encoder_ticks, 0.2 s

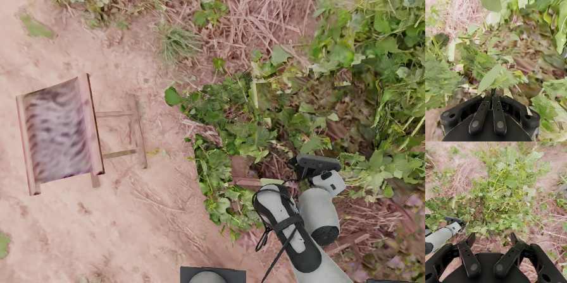R joints -6 -63 -4 -159 -1 123 -10, 348 -357 520, 47 -3 -88, 1 -100 4, 90. L joints -82 54 37 -134 0 198 -52, 466 -26 50, 54 -1 -84, -17 -98 -10, 0. Camera 506 139 1033, 0 16 -99, 0 -99 -16
1979,1327,1999,236,2034,3452,1934,90,1112,2658,2463,518,2050,4301,1459,0

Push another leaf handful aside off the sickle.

1979,1327,1999,236,2034,3452,1934,90,1145,2699,2474,583,2054,4291,1471,0
